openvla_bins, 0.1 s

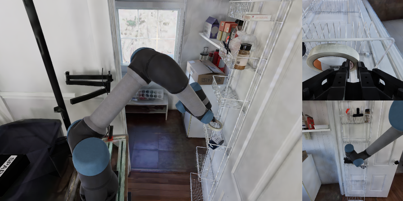R 419 124 1068, 57 71 41, 14 -57 81, 13. Camera 672, 2 -85 -53

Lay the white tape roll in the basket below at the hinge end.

128 134 131 129 127 128 0
